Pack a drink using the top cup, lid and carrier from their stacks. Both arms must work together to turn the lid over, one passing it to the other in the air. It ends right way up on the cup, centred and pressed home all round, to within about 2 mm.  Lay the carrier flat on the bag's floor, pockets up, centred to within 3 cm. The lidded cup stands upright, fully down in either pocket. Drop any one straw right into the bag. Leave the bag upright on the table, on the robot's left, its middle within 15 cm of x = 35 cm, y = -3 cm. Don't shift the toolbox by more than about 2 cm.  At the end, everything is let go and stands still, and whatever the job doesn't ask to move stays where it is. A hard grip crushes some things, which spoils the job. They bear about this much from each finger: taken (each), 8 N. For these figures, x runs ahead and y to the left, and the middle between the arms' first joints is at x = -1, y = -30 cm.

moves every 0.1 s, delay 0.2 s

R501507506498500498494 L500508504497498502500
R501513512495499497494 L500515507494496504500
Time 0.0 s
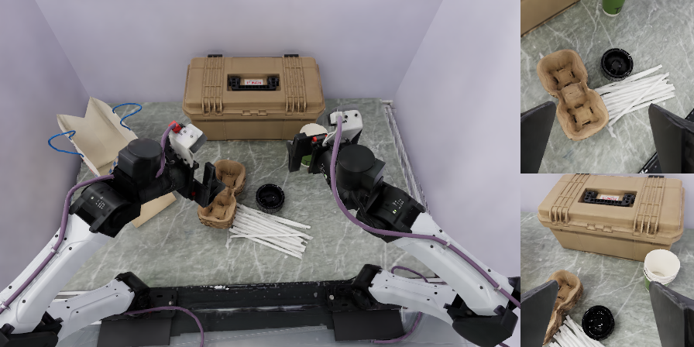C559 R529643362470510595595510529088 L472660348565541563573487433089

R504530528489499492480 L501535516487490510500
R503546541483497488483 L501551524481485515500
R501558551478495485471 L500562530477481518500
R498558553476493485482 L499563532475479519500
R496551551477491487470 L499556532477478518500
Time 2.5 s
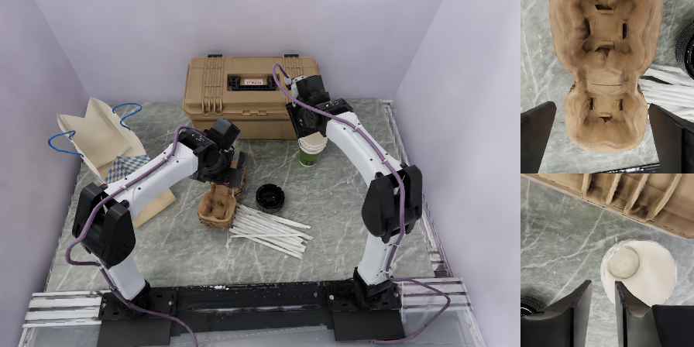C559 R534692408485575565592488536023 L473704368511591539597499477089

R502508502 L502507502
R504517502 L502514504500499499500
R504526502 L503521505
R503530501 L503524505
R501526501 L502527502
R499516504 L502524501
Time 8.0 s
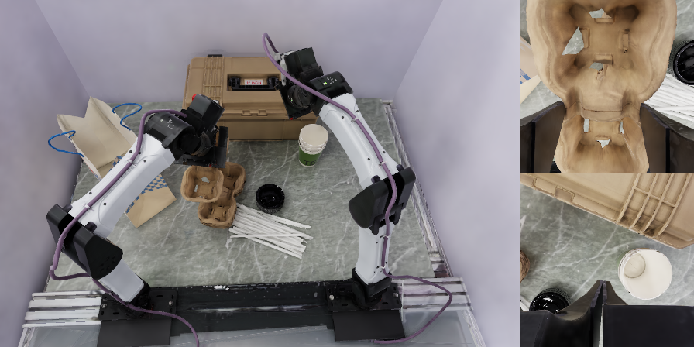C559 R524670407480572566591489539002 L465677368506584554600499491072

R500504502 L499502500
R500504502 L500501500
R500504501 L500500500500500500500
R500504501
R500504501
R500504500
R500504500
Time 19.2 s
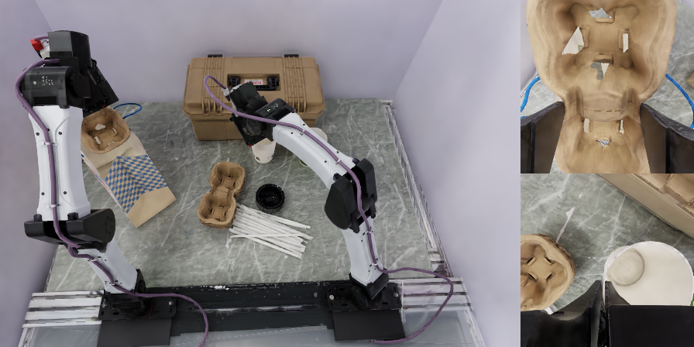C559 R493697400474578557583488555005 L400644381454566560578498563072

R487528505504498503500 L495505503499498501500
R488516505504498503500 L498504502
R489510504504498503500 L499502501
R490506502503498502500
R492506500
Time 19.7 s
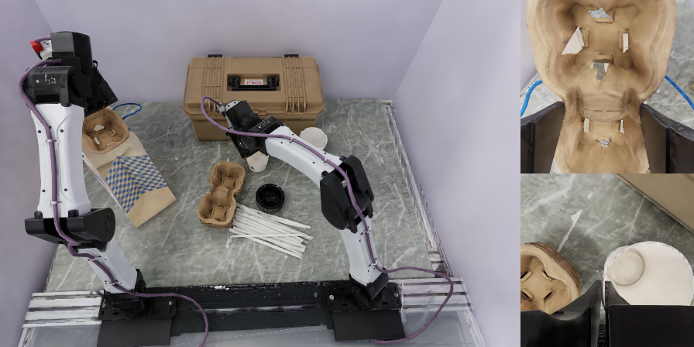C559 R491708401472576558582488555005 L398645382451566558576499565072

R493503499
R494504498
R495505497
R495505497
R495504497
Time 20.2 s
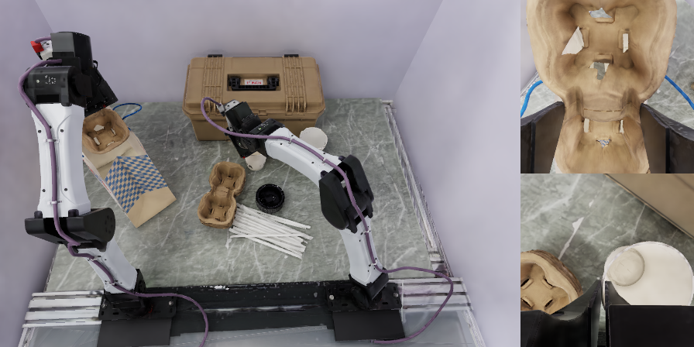C559 R490709402471575559582488555005 L398645382451566558576499565072

R496502498
R498501499
hold
hold
hold
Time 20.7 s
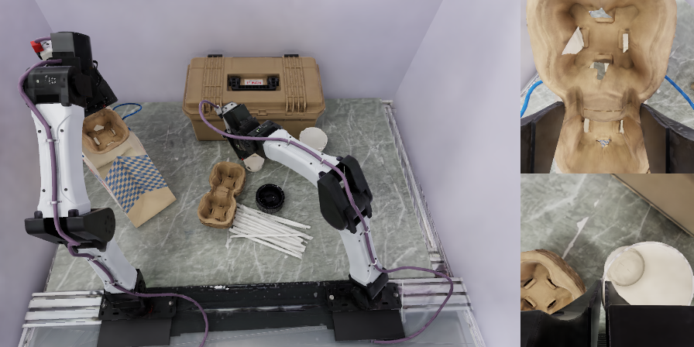C559 R488709401470575559581488557005 L398645382451566558576499565072

R501500500500500500522 L499505501498500499500
R501500500500500500523 L498512503497500497500
R501500500500501500518 L493529507492500493500
L492545511487500489500
R501496500 L495560512483501485500
R501492500 L502568511480503483500
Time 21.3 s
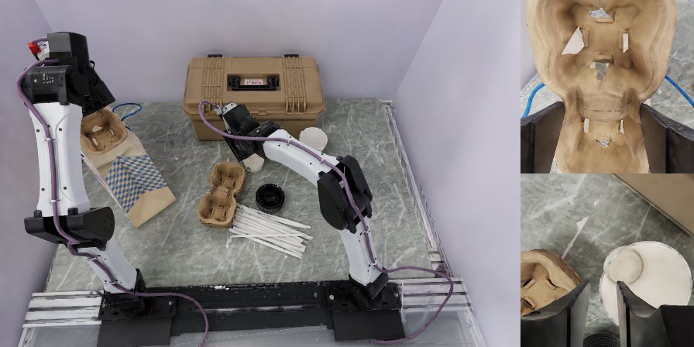C559 R488710401470575559581488557027 L395649383452569554574499567072

R501482500 L510568505479503481500
R501472500 L515562500480503480500
R502463498500500500500 L515561495484502483500
R505459497499499500500 L515562490486502487500
R519471483493493497500 L512561490492501491500
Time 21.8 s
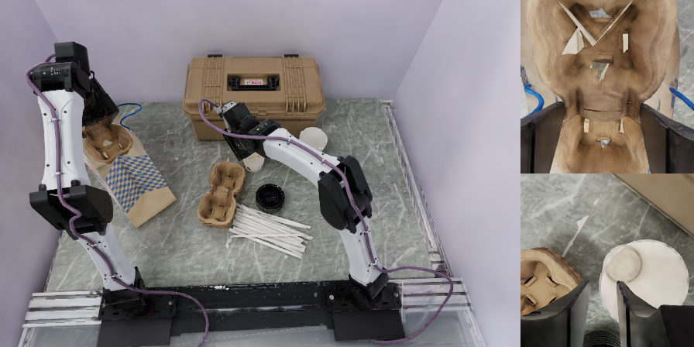C559 R488705401470575559581488557027 L393671387466586538575500567072

R533481470488487494500 L510549495500500494500
R544487458484482492500 L508539498507500496500
R553484454482481491500 L507535500510500497500
R554482451482480492500 L507538499511499497500
R552485449481478492500 L508543499510499497500
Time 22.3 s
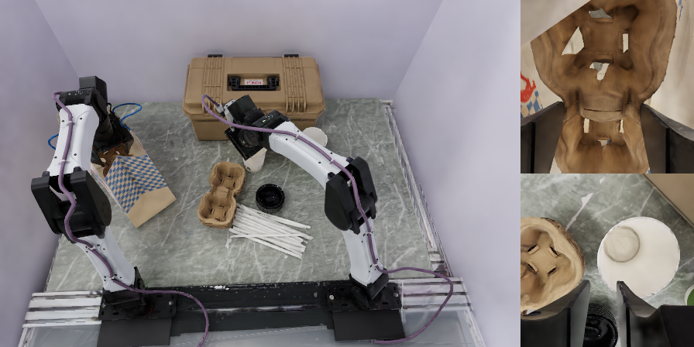C559 R496703394469584545572490568027 L396698382474593525575504566072

R546497450482479492500 L508543500509499497500
R540504455483481493500 L507540504509499498500
R528514466488487496500 L506531507509499498500
R518519476492492498500 L505526508508499498500
R511522485496496500500 L505516507507500498500
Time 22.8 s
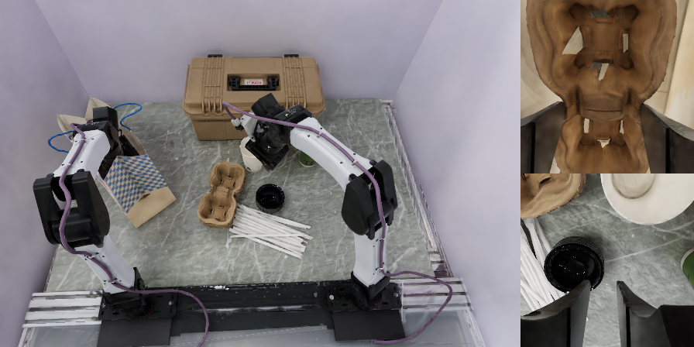C559 R511705381470593522556498583027 L397718379474593527575501566072

R504520495500498503500 L505512504505500498500
R500515501503499504500 L506509501503500498500
R499510504504499505500 L506507498
R498502505504500505500 L507506496
R498497504504500505500 L507505495499500497500
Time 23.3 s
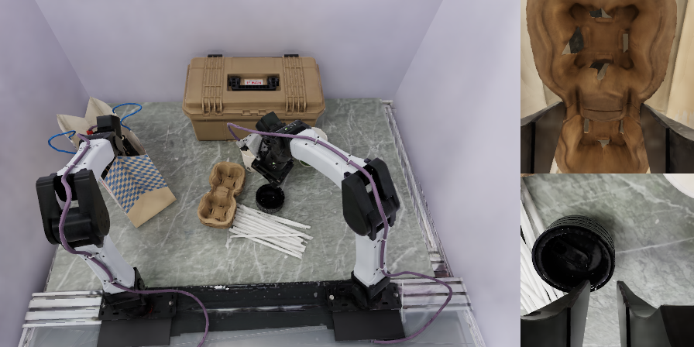C559 R514718376473595515552501585027 L397722382473590534575498566072

R499492503503500504500 L507505494498500497500
R500490502502500504500 L507505493498500497500
R501488501501500503500 L507505493498500497500
R501488500 L507505493498500497500
R502489499 L505503494
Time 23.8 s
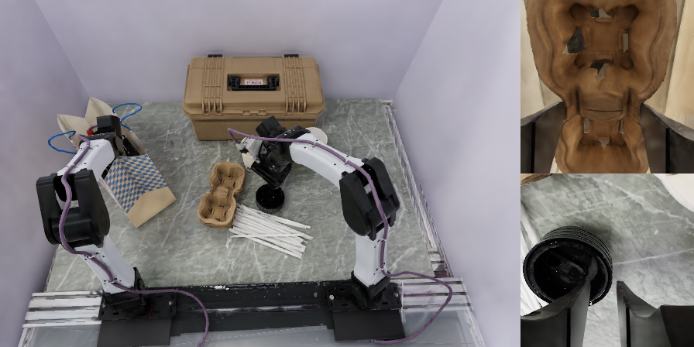C559 R513721378471594517552500585027 L397723382474590534575497566072

R502489499 L503501497
R502489499 L502499497
R502490499 L501499497
R502493498 L501499497
R502497497 L500499498
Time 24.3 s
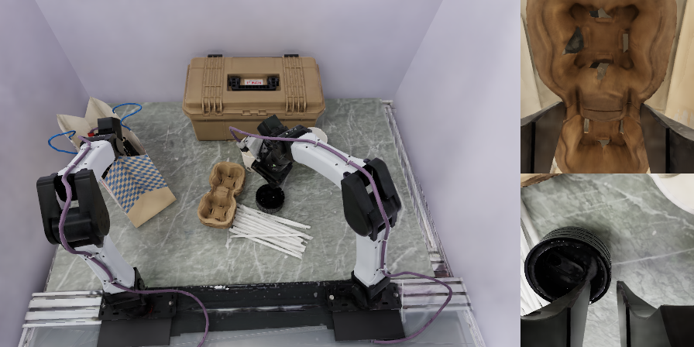C559 R513719378469593518552500585027 L398724381476591533575496566072

R501500497 L500498498
R501501498 L500498499
hold
L499498500
L499498500
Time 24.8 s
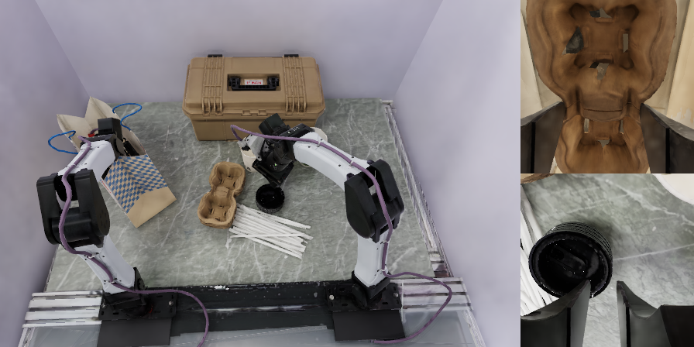C559 R514718377469593518552501585027 L398724381476591532575496566072

hold
hold
hold
hold
hold
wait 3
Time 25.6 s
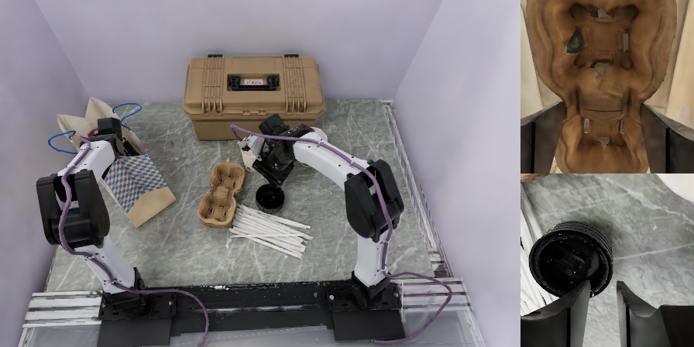C559 R514718377469593518552501585027 L398723381476591533575496566072

R501504502 L500500501500500500507
R502508503 L500500501500500500507
R504515503 L500500501500500500506
R505521504
R505525503 L500494501
R505528500 L500488501
R504527499 L499472501
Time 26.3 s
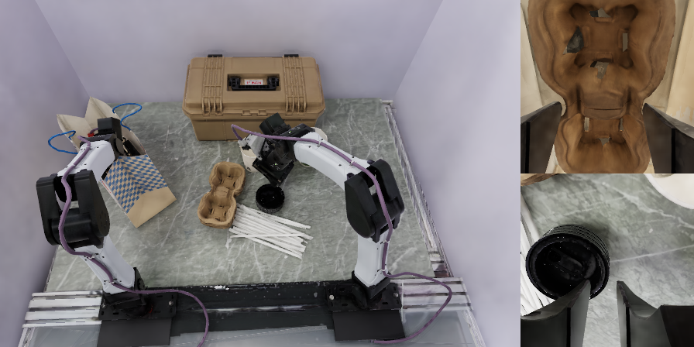C559 R514719379468593519552500585027 L398723381476591533575496566078

R503526499 L499456503
R503523498 L498439507503500501494
R503520498 L498432506502500501494
R504518497 L497428504500500502477
R504517497 L497427502497500503481
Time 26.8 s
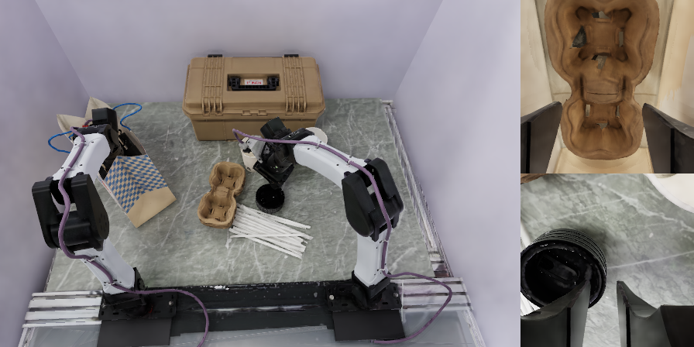C559 R514722379468593520552500585027 L398709382475591535575495566073

R505517496 L496426498499499505487
R505517496 L496429496499499507500
R505517496 L499437490501499510500
R504515496 L502438489503499513500
R502509498 L504446488505499514500
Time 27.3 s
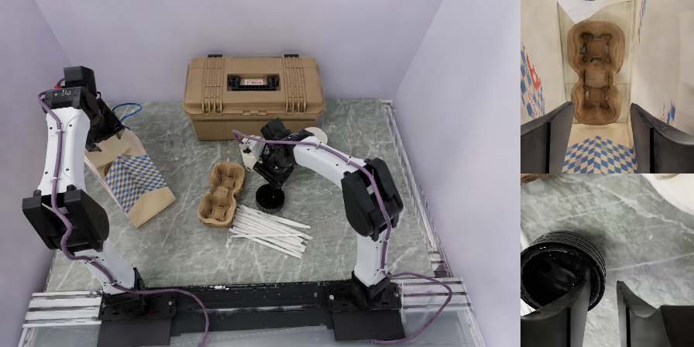C559 R515724379469593519552500585027 L396674385469584545575492566054

R500502500 L503448490508499515500
R499498501 L500461492507498513500
R499498501 L498468493507498510500
L496477496505498507500
L496485499504498505500
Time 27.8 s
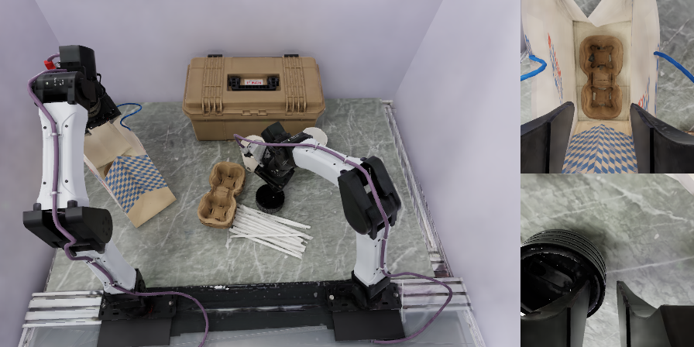C559 R515727378469594518552501585027 L399658382459576551576498565054

L497490501503498504500
L498493502502499503500
L499493503502499503500
L499493503502499502500
L499493503
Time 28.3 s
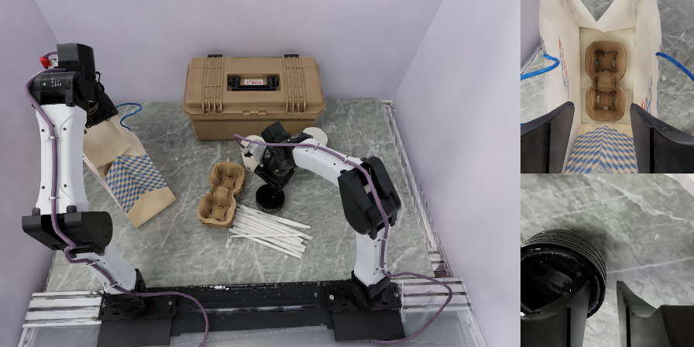C559 R515727378469594518552501585027 L398656381456574551575499566054

L499496503
L499501502
L500504502
L500504502
L500504502
